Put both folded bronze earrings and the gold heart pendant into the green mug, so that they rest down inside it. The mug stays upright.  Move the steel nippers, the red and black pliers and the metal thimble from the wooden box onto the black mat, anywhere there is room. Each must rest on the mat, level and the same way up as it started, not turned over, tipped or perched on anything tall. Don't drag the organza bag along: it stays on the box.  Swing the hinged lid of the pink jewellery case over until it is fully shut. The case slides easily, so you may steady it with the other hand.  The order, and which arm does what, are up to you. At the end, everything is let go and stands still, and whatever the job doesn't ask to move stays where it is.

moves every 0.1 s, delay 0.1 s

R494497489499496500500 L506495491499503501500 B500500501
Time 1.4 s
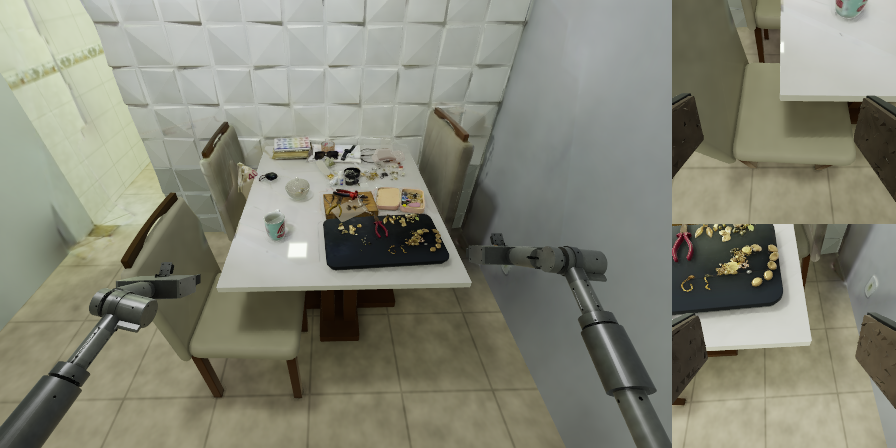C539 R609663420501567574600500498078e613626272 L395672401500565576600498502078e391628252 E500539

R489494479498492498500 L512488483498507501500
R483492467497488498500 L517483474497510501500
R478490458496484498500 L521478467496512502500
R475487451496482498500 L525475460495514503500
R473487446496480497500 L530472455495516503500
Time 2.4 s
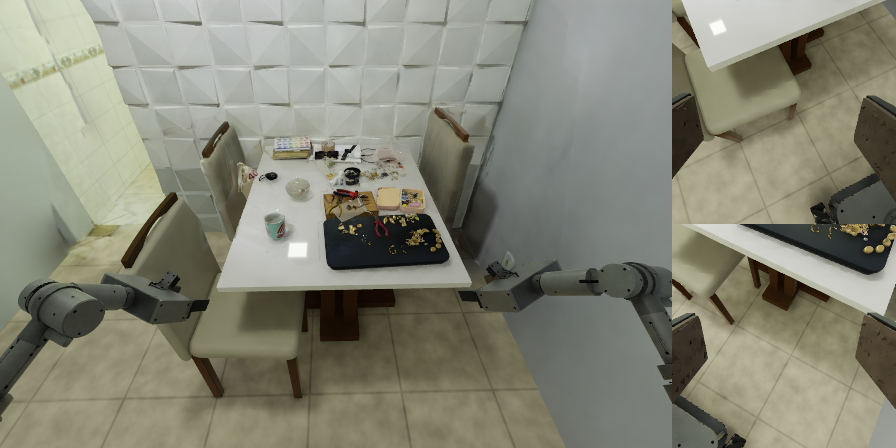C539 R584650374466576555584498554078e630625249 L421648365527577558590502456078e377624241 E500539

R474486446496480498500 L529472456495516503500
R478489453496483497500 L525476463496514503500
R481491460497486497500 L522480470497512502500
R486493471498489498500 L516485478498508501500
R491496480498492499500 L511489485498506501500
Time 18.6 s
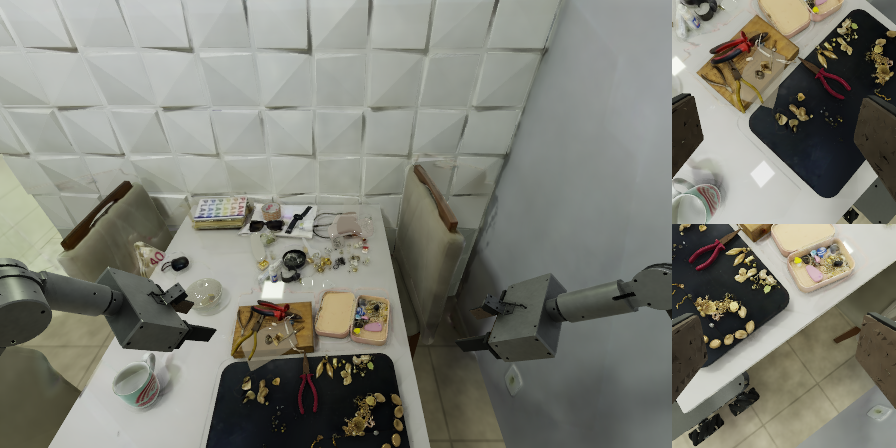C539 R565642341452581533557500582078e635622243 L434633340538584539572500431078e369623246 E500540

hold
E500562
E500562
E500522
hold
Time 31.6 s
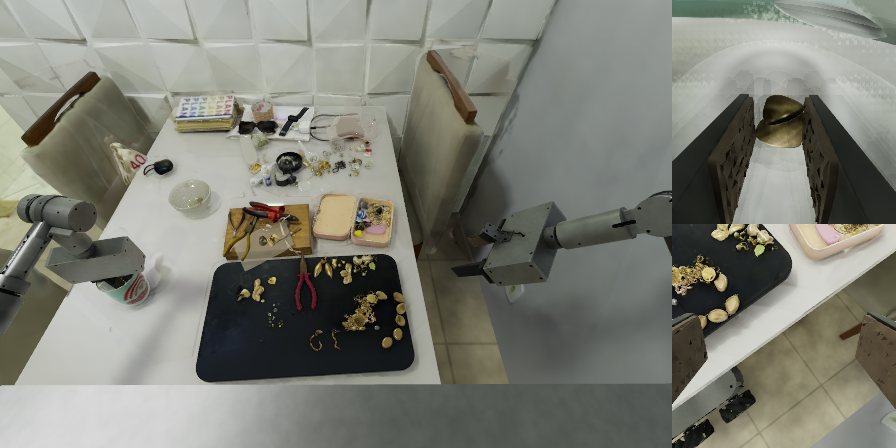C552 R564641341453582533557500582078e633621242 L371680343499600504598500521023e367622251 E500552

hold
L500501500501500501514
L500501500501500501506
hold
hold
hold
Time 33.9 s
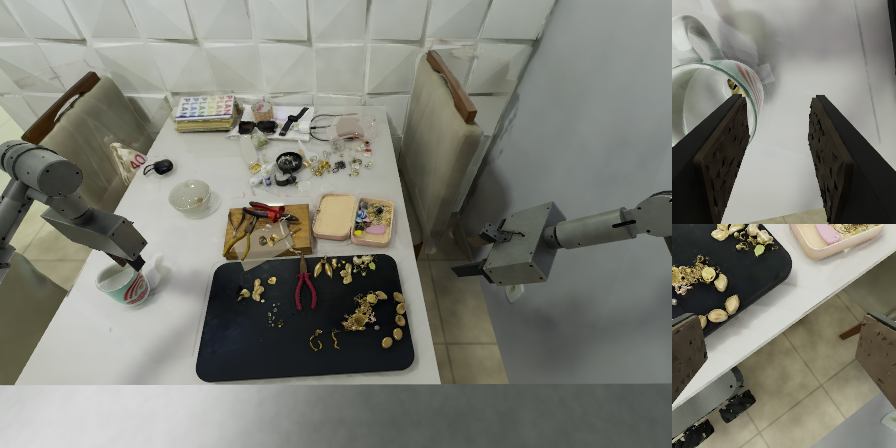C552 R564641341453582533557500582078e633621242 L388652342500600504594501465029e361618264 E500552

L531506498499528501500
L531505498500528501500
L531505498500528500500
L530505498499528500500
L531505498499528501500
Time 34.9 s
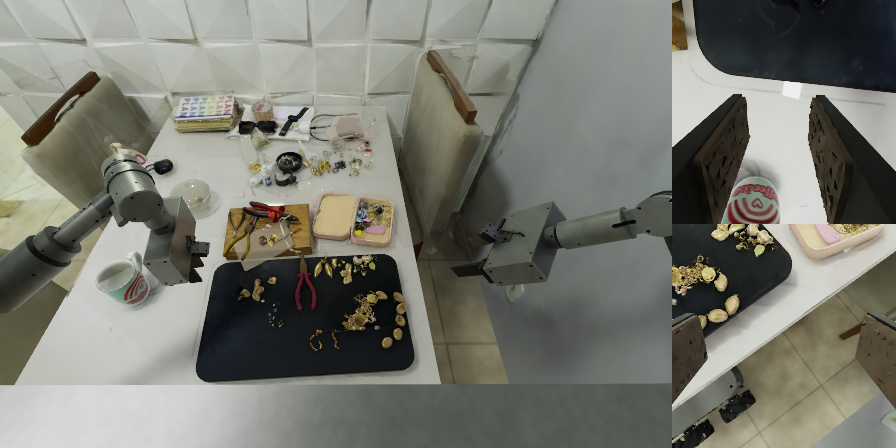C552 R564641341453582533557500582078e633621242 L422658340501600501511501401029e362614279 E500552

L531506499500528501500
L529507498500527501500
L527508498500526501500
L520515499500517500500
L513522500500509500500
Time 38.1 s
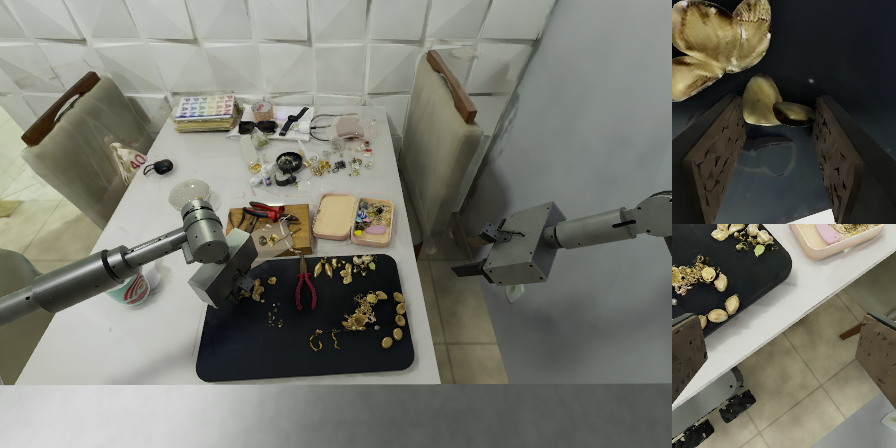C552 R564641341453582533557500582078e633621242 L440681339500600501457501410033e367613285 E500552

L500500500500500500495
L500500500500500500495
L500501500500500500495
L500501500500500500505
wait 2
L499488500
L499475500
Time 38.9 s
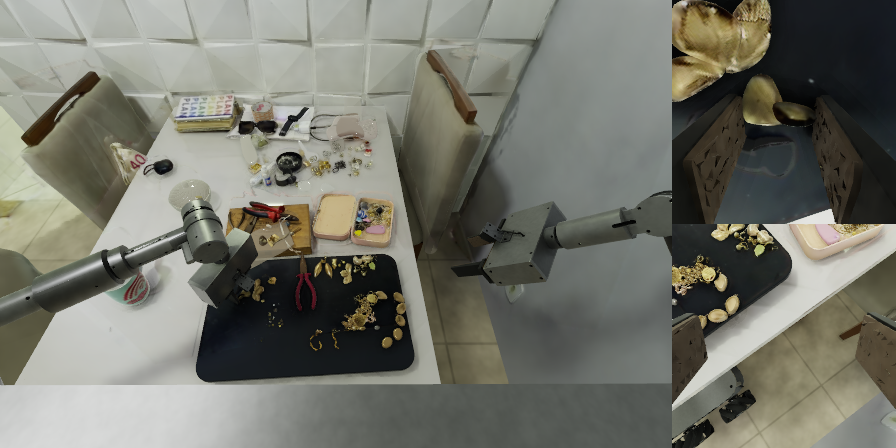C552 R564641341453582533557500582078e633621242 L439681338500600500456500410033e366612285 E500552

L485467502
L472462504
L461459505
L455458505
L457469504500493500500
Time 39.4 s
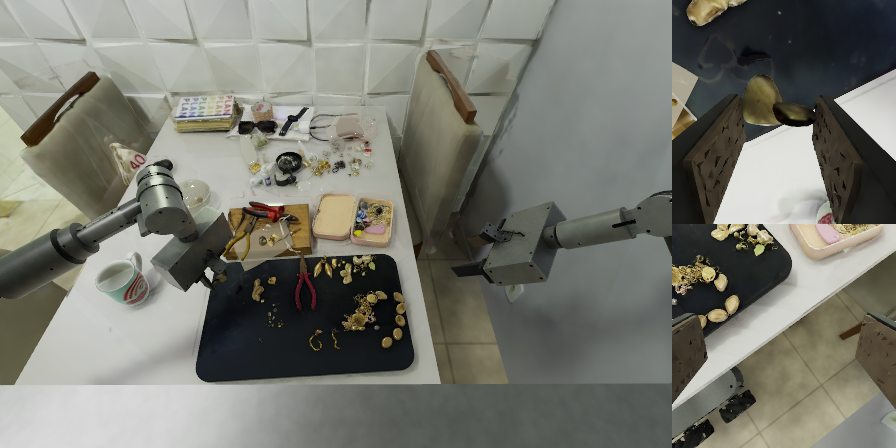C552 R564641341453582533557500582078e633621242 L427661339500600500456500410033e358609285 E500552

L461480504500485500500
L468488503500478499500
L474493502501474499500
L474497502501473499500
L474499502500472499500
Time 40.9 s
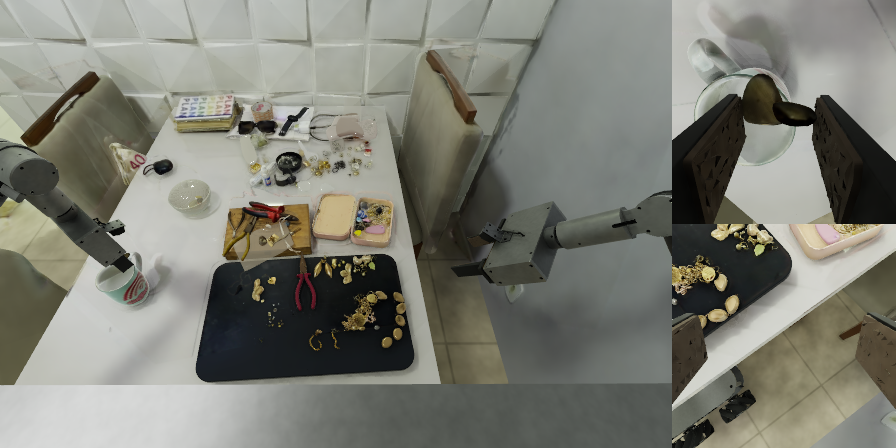C552 R564641341453582533557500582078e633621242 L379652343502600504581501442033e349612262 E500552

L482507501500494500500
L485507502
L490506501
L493504500
L497502500
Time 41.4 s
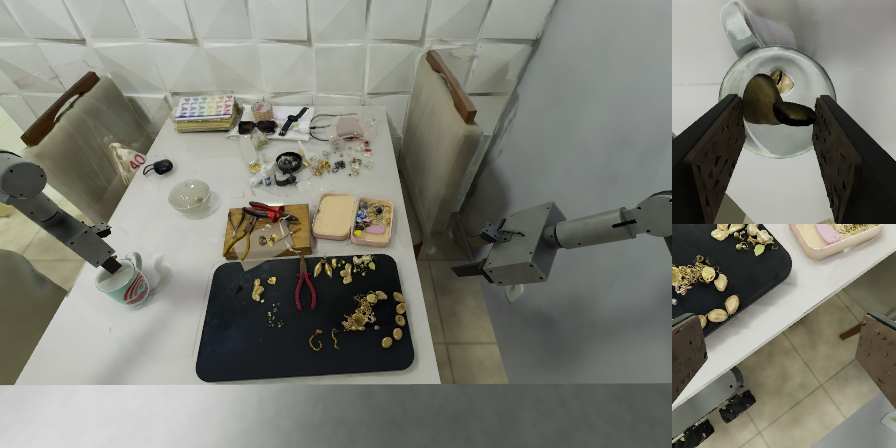C552 R564641341453582533557500582078e633621242 L371655343502600505586501449033e348611258 E500552

hold
hold
hold
L501513499
L501526498
L501535497
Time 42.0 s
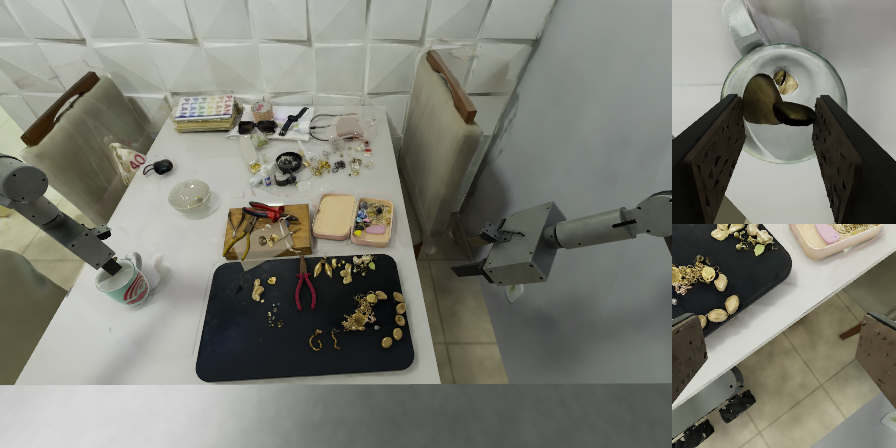C552 R564641341453582533557500582078e633621242 L371659343502600505586501449033e348612257 E500552

L501541498
L500536498
L500528499
L500520499
L500514499
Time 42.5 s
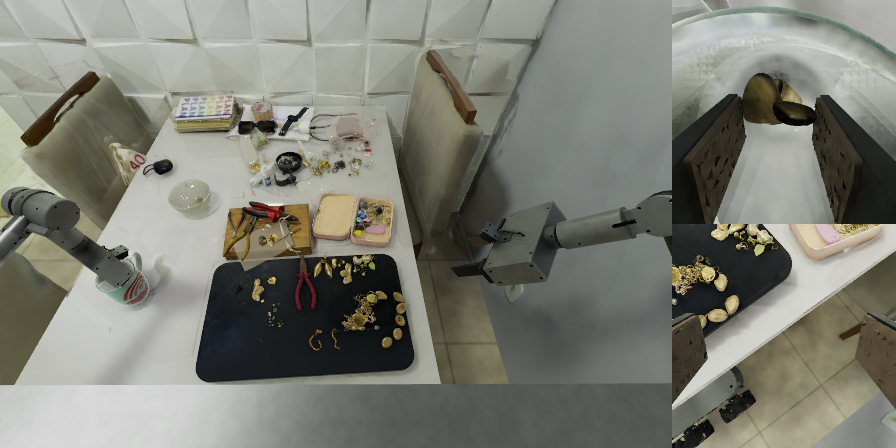C552 R564641341453582533557500582078e633621242 L371676343502600505586501449033e351614252 E500552

L500509500
L501506500
L500503500
hold
hold
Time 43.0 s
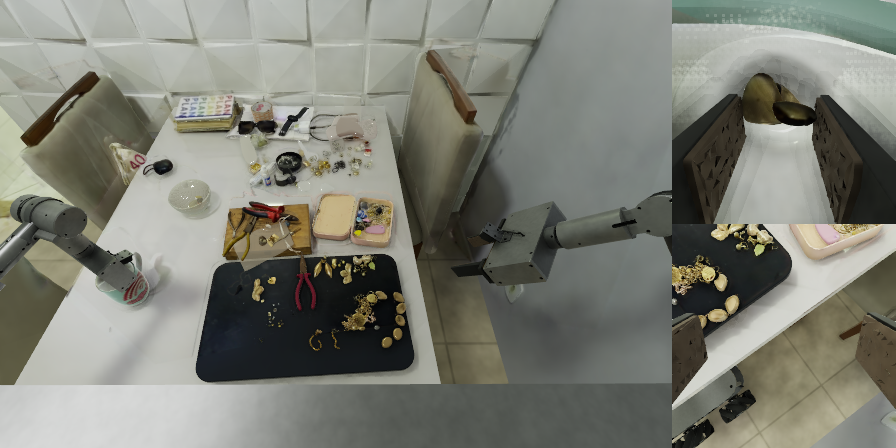C552 R564641341453582533557500582078e633621242 L371680342502600505586500449033e352614251 E500552

hold
L500501500500500500514
L500501500500500500506
hold
hold
hold
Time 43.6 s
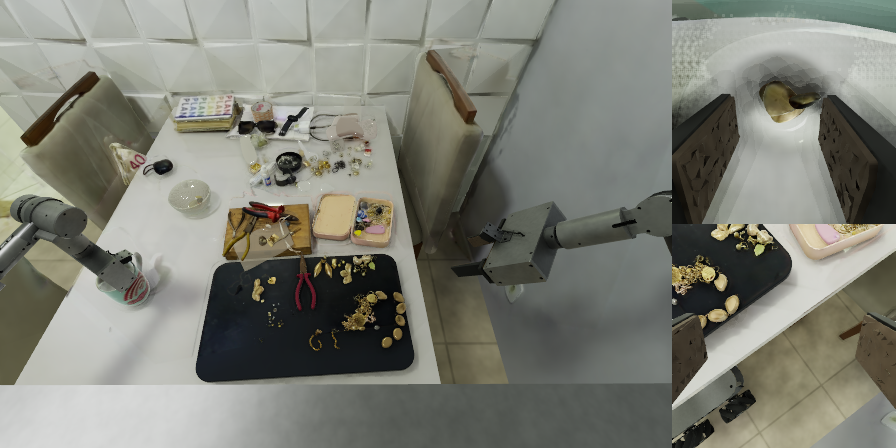C552 R564641341453582533557500582078e633621242 L370680343502600505586501449040e351614251 E500552

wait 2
L500488500
L500476500
L500472501
L500470501
L500470501
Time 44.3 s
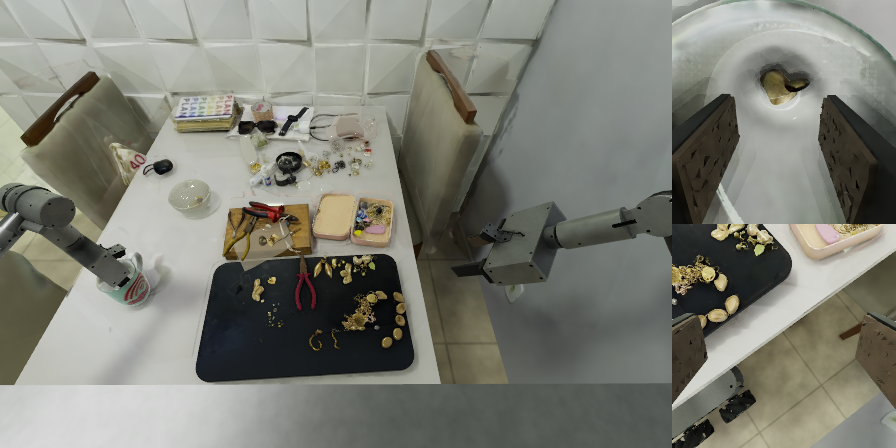C552 R564641341453582533557500582078e633621242 L371671342502600504586500449040e350613252 E500552

L500470501
L503464501
L505458501
L530475503500503500500
L554494504499505500500
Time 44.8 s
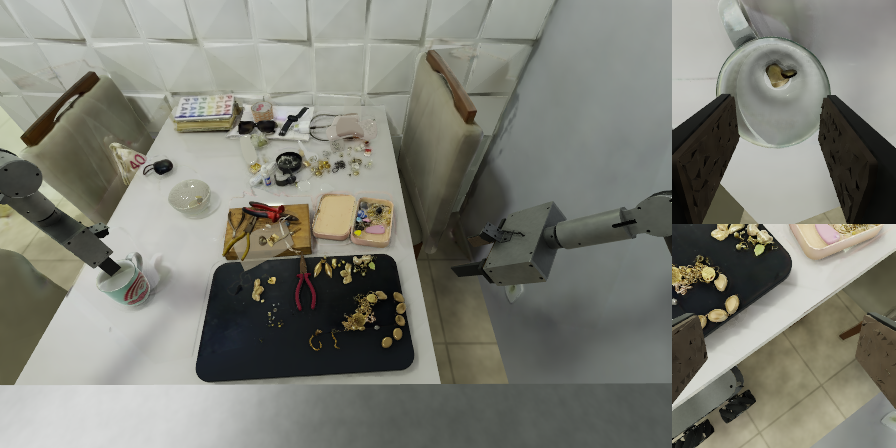C552 R564641341453582533557500582078e633621242 L374653342502600504586500449040e349612259 E500552

L563504504499506500500
L564507504500506501500
L564508503499506501500
L565508503499506500500
L565508504500506500500
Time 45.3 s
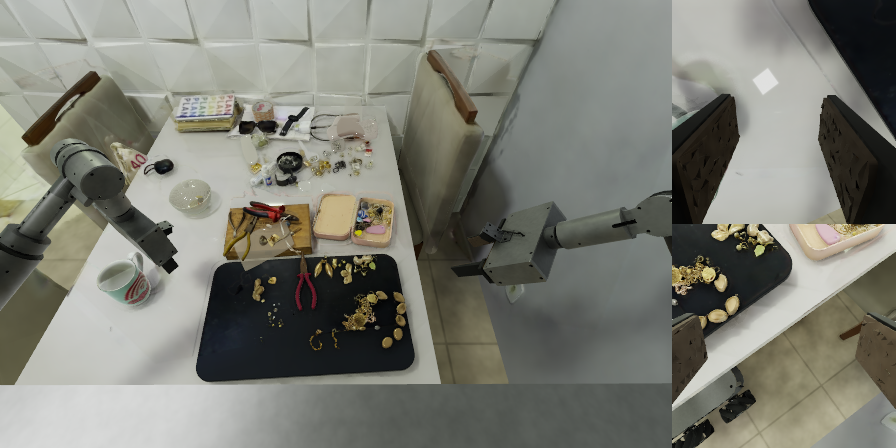C552 R564641341453582533557500582078e633621242 L407655344501600502580500440040e363617273 E500552

L565508504499506501500
L565507504499506501500
L565507504500506500500
L562508503500506500500
L560508502499505501500
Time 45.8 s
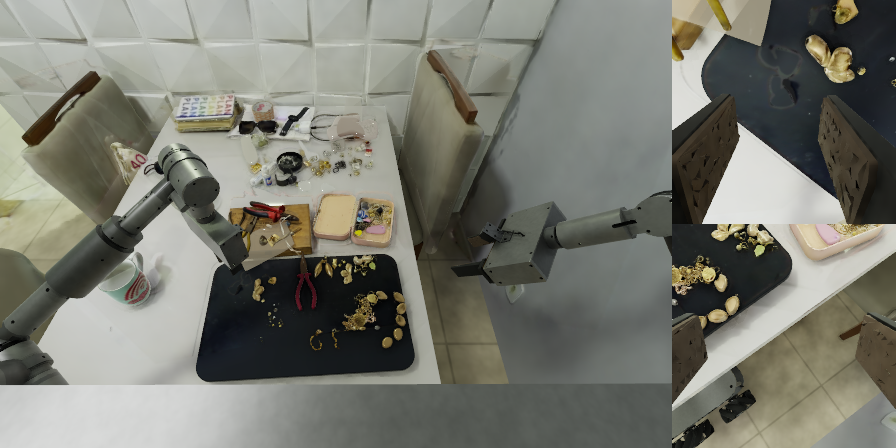C552 R564641341453582533557500582078e633621242 L441659346500600500573500432040e383618285 E500552

L543517502500504500500
L526525501
L510523499
L502518500
L500512500
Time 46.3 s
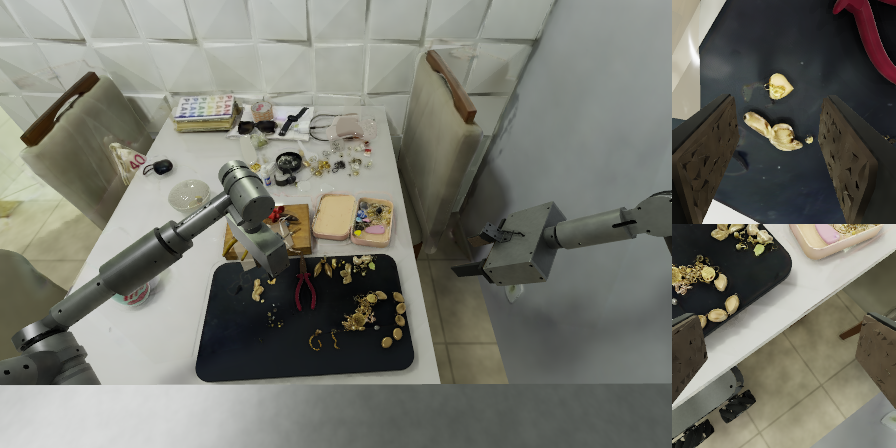C552 R564641341453582533557500582078e633621242 L457669347500600501570500429040e393618288 E500552

L500508500
L500504500
hold
hold
hold
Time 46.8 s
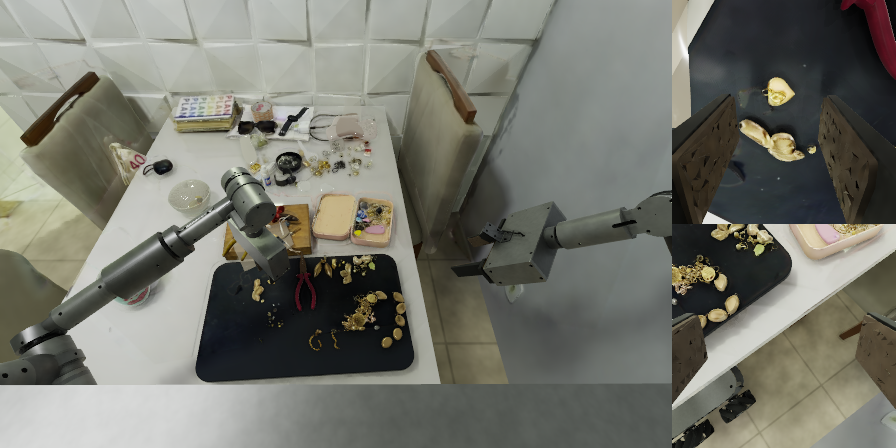C552 R564641341453582533557500582078e633621242 L457671347500600501570500429040e393619287 E500552

L500510501
L501520501
L501520500
L500516499
L500511500
L500508500
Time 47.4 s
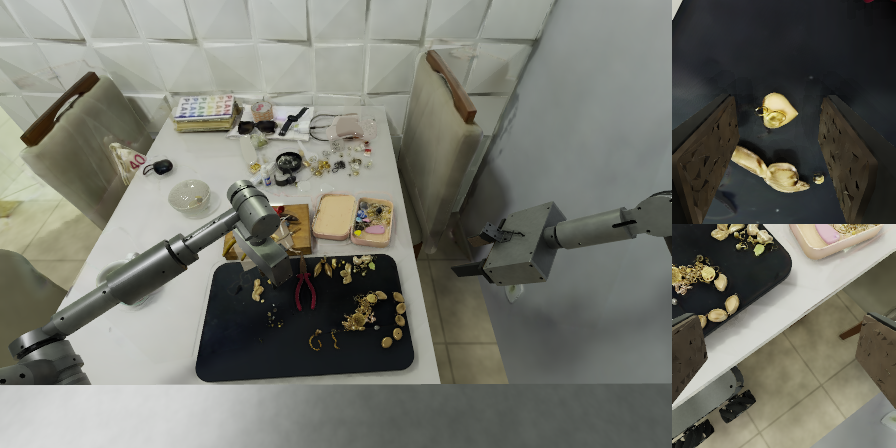C552 R564641341453582533557500582078e633621242 L457679347500600501570500429040e393619286 E500552

L500506500
L500505500
L500502500
hold
hold
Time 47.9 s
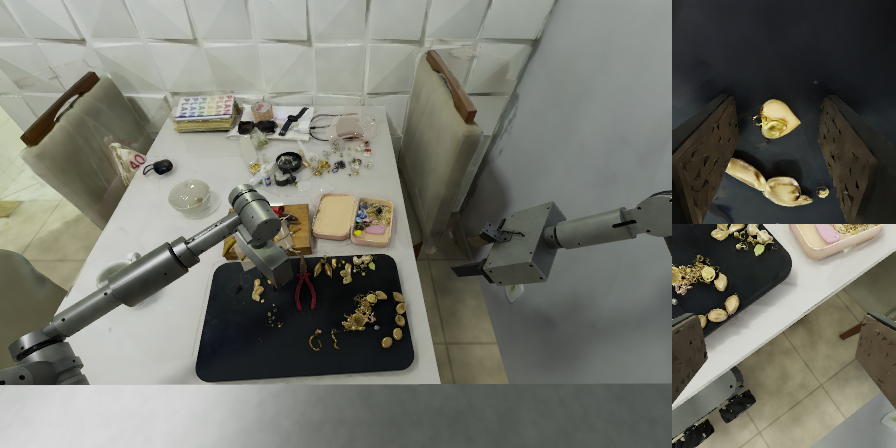C552 R564641341453582533557500582078e633621242 L457681347500600501570500429040e393620285 E500552

hold
L500501500499500500495
L500501500499500500495
L500500500500500500490
L500501500500500500490
L500501500500500500490
L500500500500500500490
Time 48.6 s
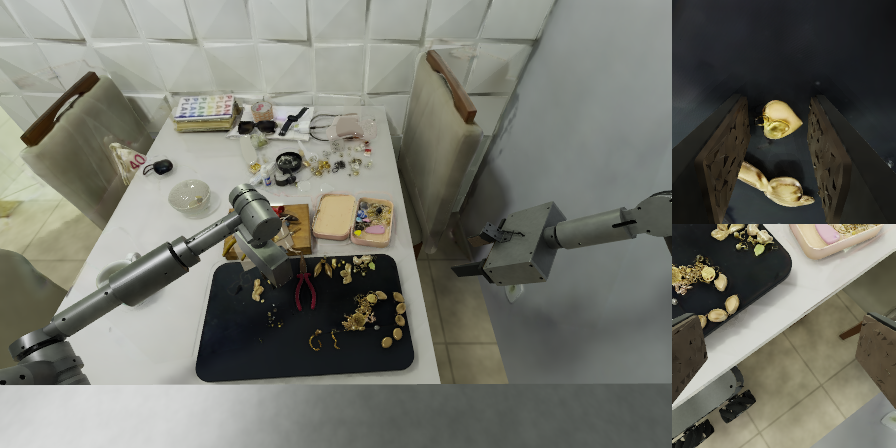C552 R564641341453582533557500582078e633621242 L457681348500600501570501429026e393620286 E500552

L501501498499500500490
L500500499500500500490
L500500500500500500495
L500501500500500500495
L500500500500500500495
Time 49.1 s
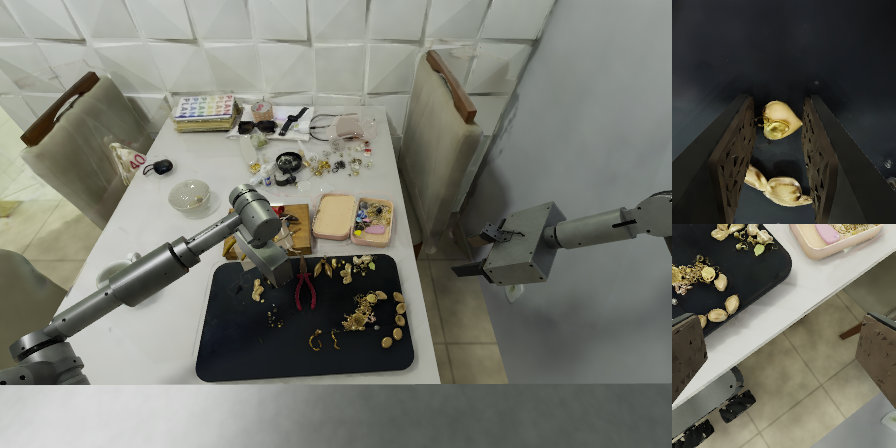C552 R564641341453582533557500582078e633621242 L457681348500600501570501429023e393620285 E500552

L500500500500500500505
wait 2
L499489500
L499477500
L488469500
L477464500
L465462499
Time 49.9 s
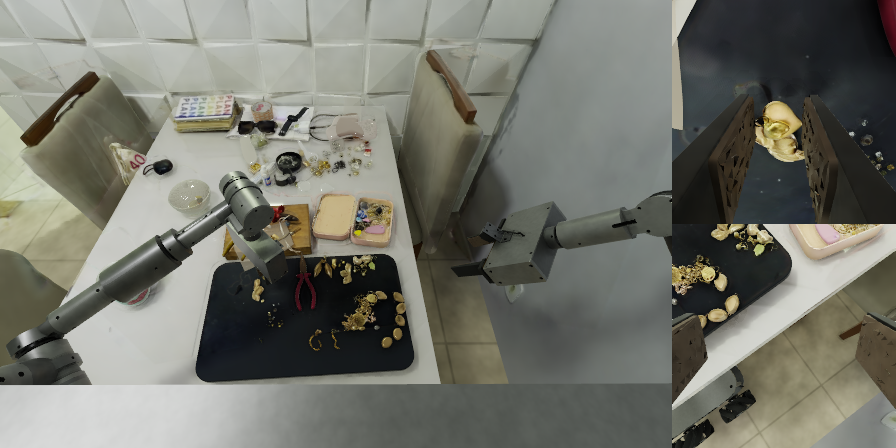C552 R564641341453582533557500582078e633621242 L454671346500600500570500428023e391619286 E500552

L459460499
L452467499
L448473498500498500500
L443483498501494500500
L441492498501492499500
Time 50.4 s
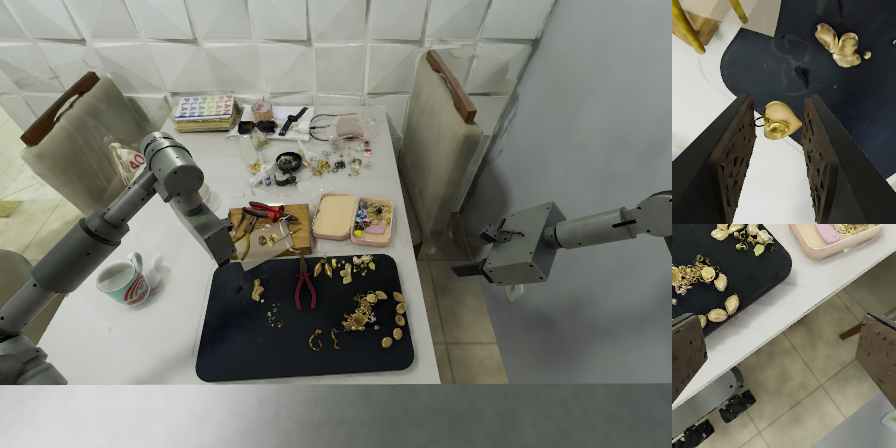C552 R564641341453582533557500582078e633621242 L430653346500600501572500430023e377617284 E500552

L439498497501492499500
L438500496501492500500
L439501496501492500500
L439501497501492499500
L441502496501492499500
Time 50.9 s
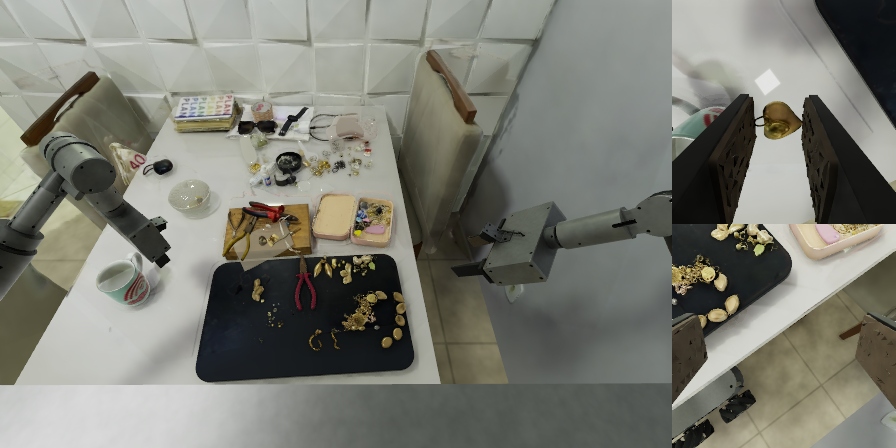C552 R564641341453582533557500582078e633621242 L398651344502600503581500441023e360616271 E500552

L445502496501493500500
L456504497500495500500
L466507498
L477507499
L486507498e499501491
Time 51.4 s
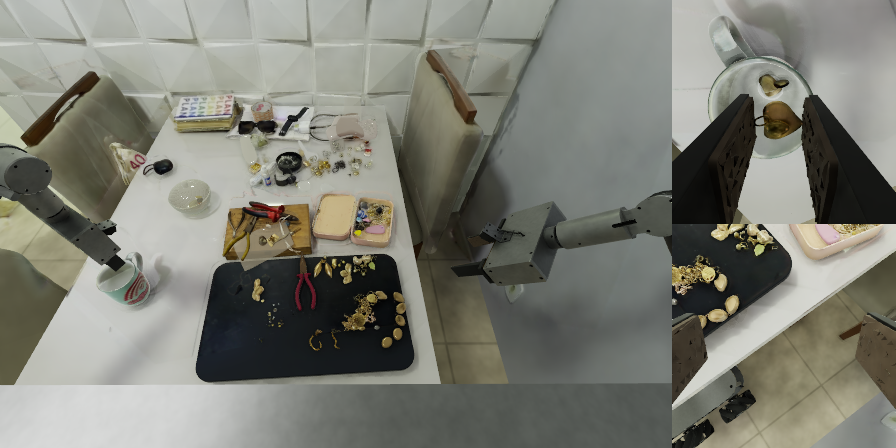C552 R564641341453582533557500582078e633621242 L374653343502600504586500448023e350612260 E500552

L491505499e501502493
L494504500
L498502500
hold
hold
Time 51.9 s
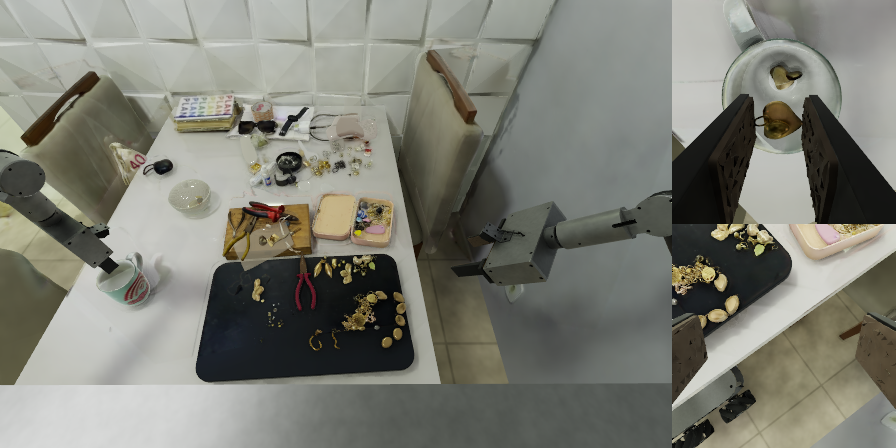C552 R564641341453582533557500582078e633621242 L371655343502600504586500448023e349612258 E500552

hold
L501514499
L502526499
L501536498
L501541498
L500536497
L500529498
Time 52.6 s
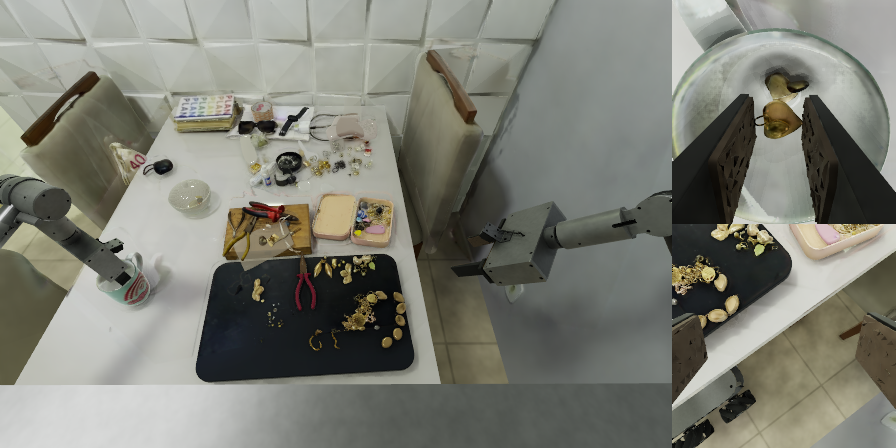C552 R564641341453582533557500582078e633621242 L371671343502600504586500449023e351614253 E500552

L500520499
L501514499
L500510500
L500507500
L500503500
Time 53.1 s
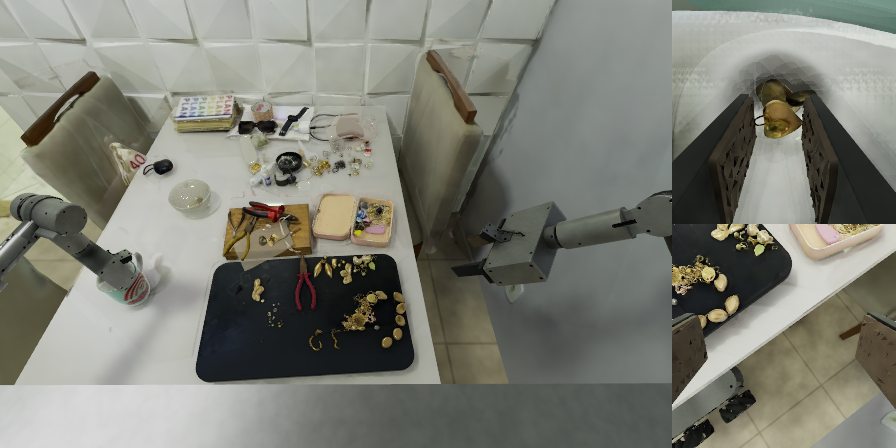C552 R564641341453582533557500582078e633621242 L371679342502600504586500449023e353615251 E500552

hold
hold
hold
L500501500501499500514
L500501500501499500506
hold
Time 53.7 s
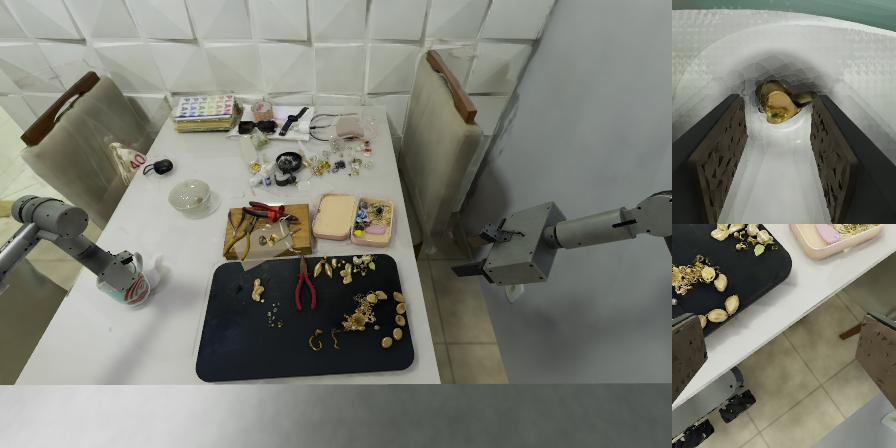C552 R564641341453582533557500582078e633621242 L371680342502600504586500449031e353615251 E500552

hold
hold
hold
hold
L500489500
L500477500
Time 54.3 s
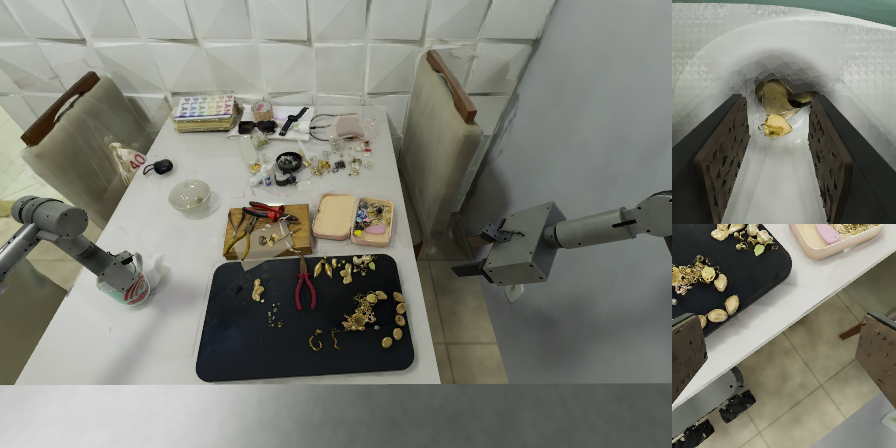C552 R564641341453582533557500582078e633621242 L371680342502600505586500449029e353615251 E500552

L500472500
L500471501
L500471501
L500471501
L501465501
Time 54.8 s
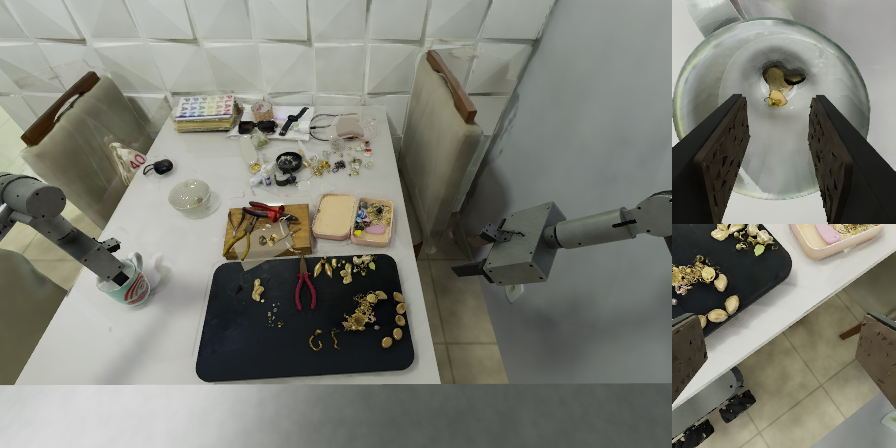C552 R564641341453582533557500582078e633621242 L371665341502600504586500449029e351614254 E500552

L502460502
L523474512500509500500
L545488521499517501500
L555497524499520501500
L557503526500520500500
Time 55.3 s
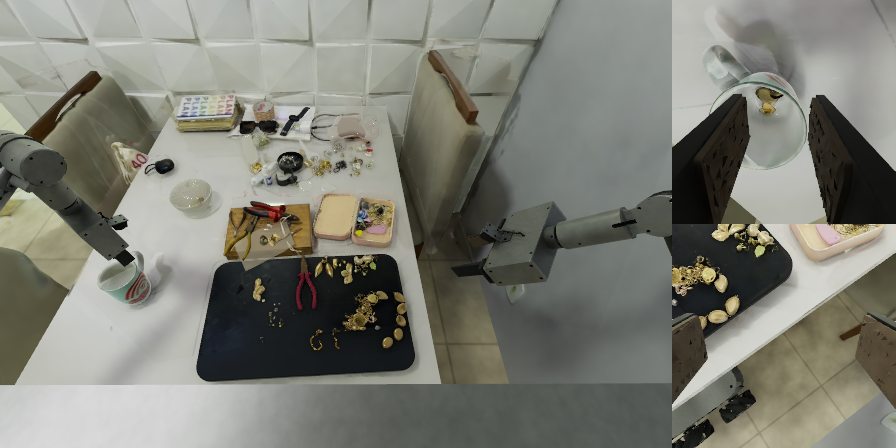C552 R564641341453582533557500582078e633621242 L383652347502600503577501436029e353612268 E500552

L558505527500520501500
L558505527500521501500
L559505526500520500500
L558504526500520501500
L558504527500521501500
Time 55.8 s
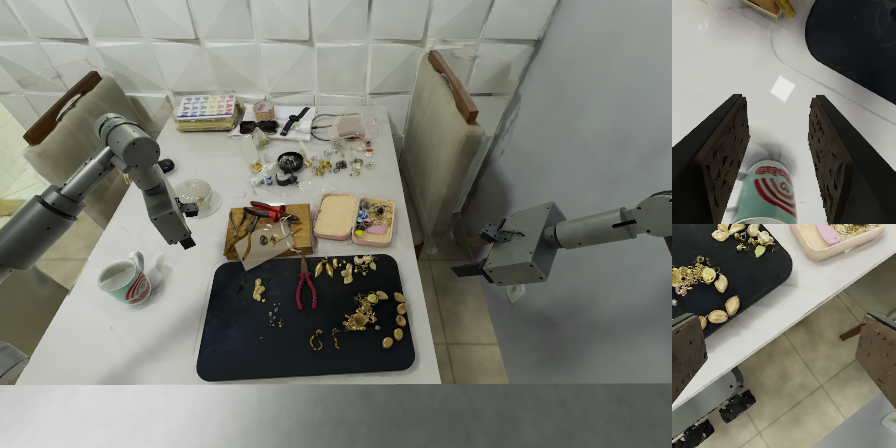C552 R564641341453582533557500582078e633621242 L414655361501600501547500412029e366610290 E500552

L559504527500520501500
L556505524500519501500
L554506522500519500500
L537515516500512500500
L521524509500506500500
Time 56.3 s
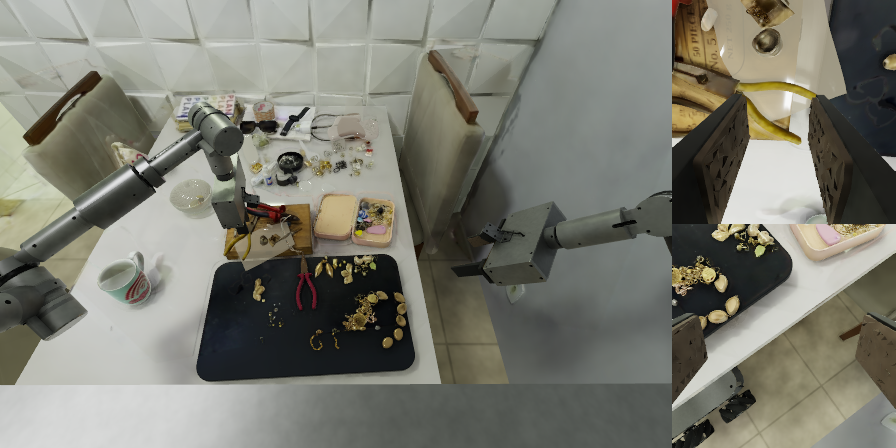C552 R564641341453582533557500582078e633621242 L443659374500600500513500401029e383604307 E500552

L509523503
L503517501
L500512500
L500508499
L500504499
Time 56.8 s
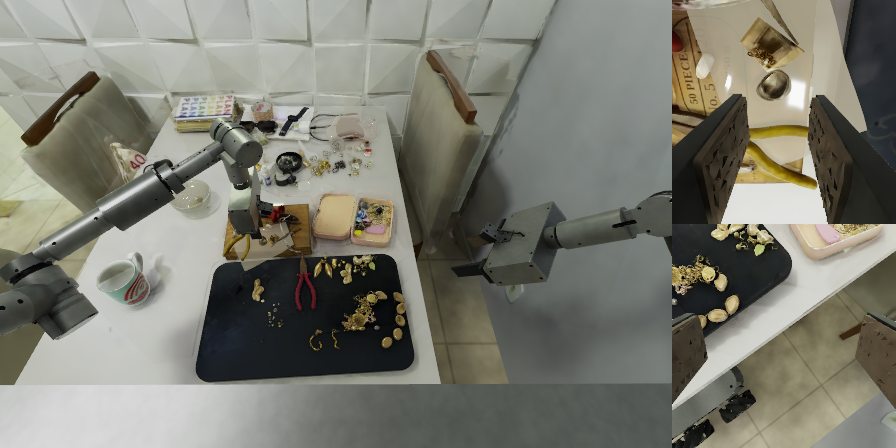C552 R564641341453582533557500582078e633621242 L447668376500600500509500400029e388604308 E500552

hold
hold
hold
L501510503500500500509
L502520506500500500509
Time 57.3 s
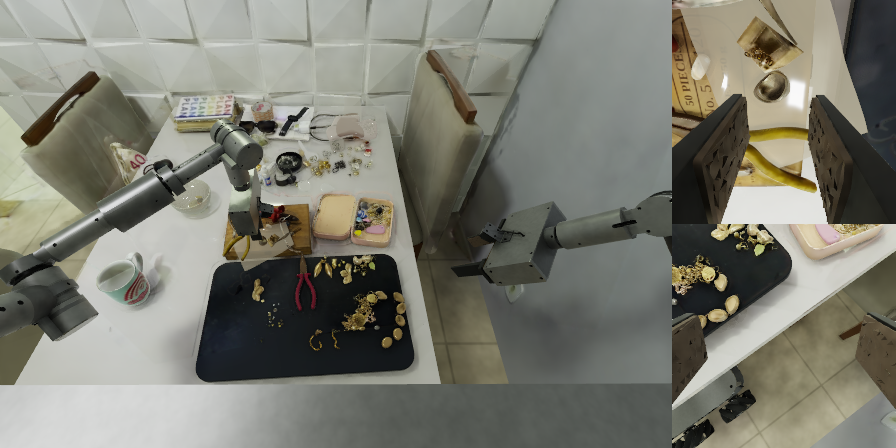C552 R564641341453582533557500582078e633621242 L447669376500600500509500400032e388605308 E500552

L501519504
L500515501
L500512500
L500509500
L500506499
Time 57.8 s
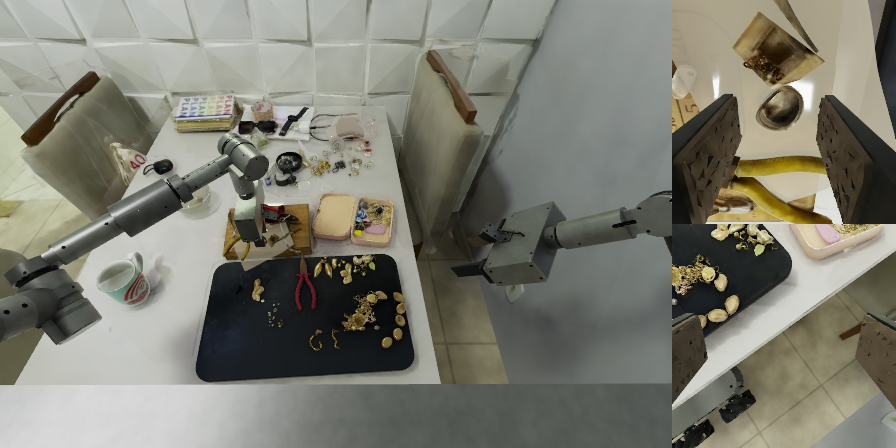C552 R564641341453582533557500582078e633621242 L447677377500600500509500400038e389606307 E500552

L501505499
L500503500
hold
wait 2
L500500500500500500495
L500501500500500500495
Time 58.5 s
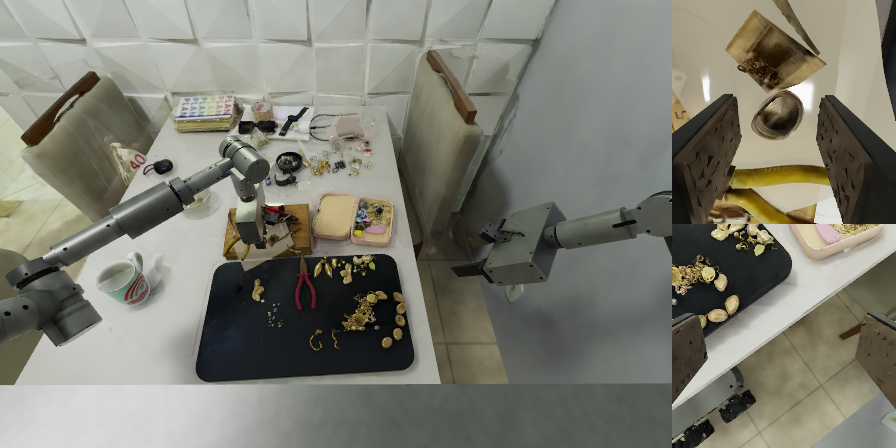C552 R564641341453582533557500582078e633621242 L447679377500600500509500400037e390606307 E500552

L500501500500500500490
L500500500500500500490
L500500500500500500490
L500500500500500500490
L500501500500500500490
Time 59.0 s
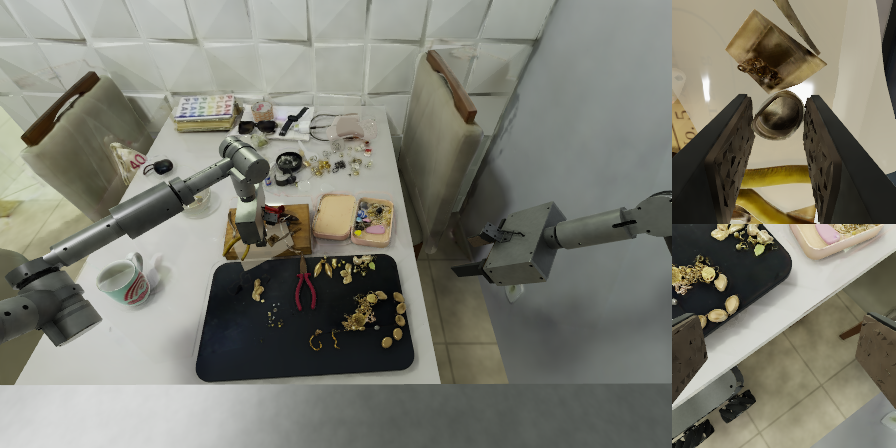C552 R564641341453582533557500582078e633621242 L447679377500600500509500400024e390606307 E500552

L500501500500500500495
L500500500500500500495
L500494501500500500495
L500489501500500500505
L500487501
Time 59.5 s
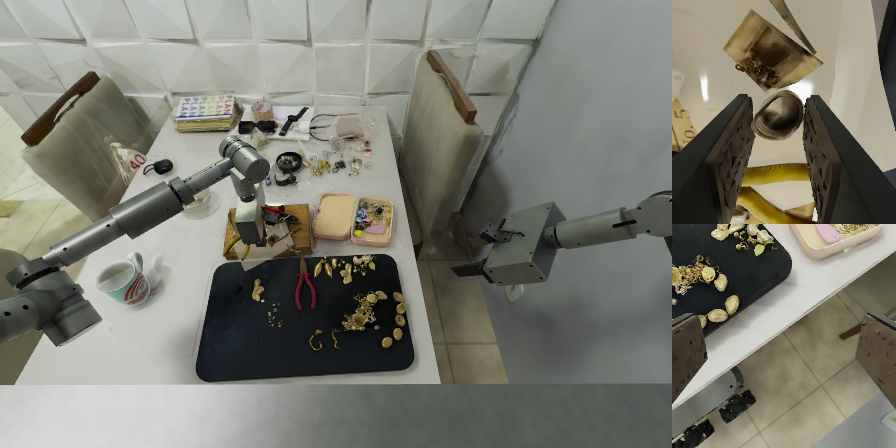C552 R564641341453582533557500582078e633621242 L447678377500600500509500400024e390606307 E500552

L500486501
L500488501
L500488501
L500487500
L500486500
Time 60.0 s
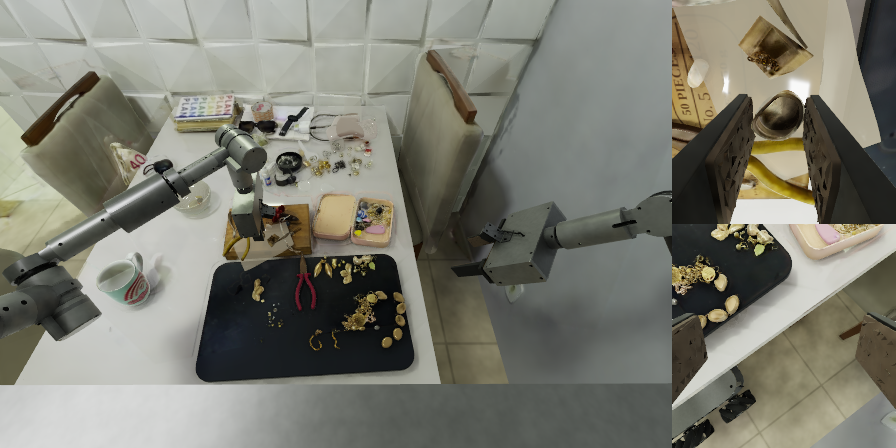C552 R564641341453582533557500582078e633621242 L447671377500600500509500400024e389605308 E500552

L500486500
L500491501
L500497501
hold
hold
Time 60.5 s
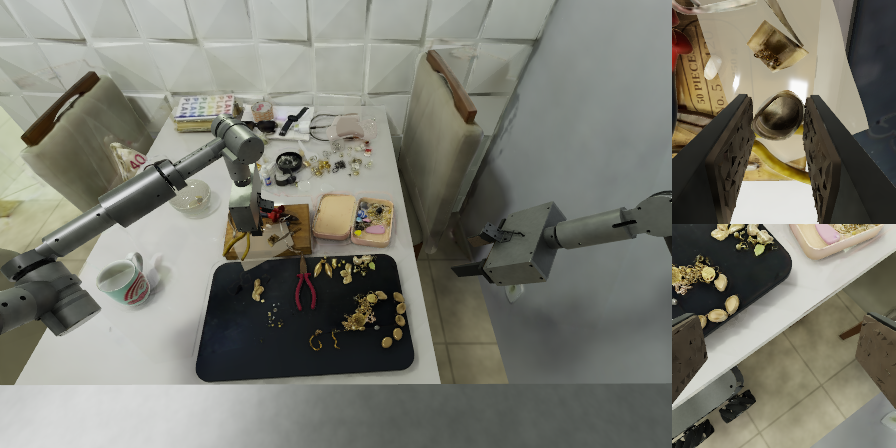C552 R564641341453582533557500582078e633621242 L447666377500600500509500400024e389604309 E500552

hold
L506498489
L512496479
L519498468
L523502458
L525510455500502500500
L524517455
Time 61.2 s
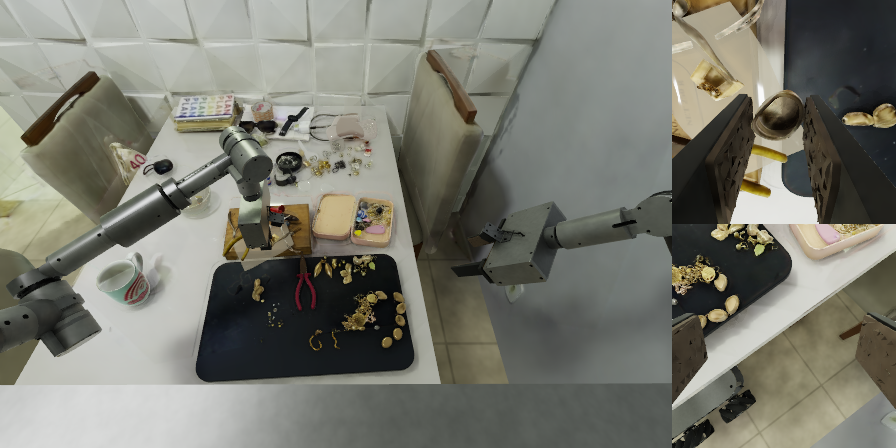C552 R564641341453582533557500582078e633621242 L456665362500600500509500400024e390609303 E500552

L514524471
L506529488
L501525496
L499519499
L500513500
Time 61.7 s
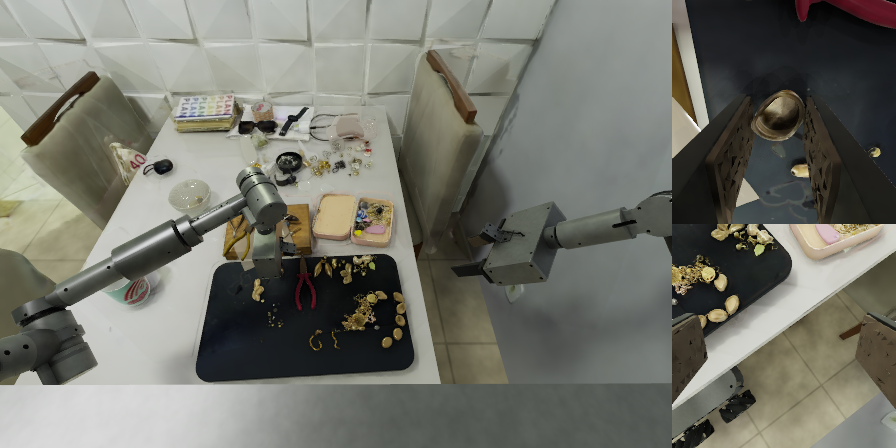C552 R564641341453582533557500582078e633621242 L461676352500600501508500400024e392614296 E500552

L500509499
L500507499
L500505500
L500503500
hold
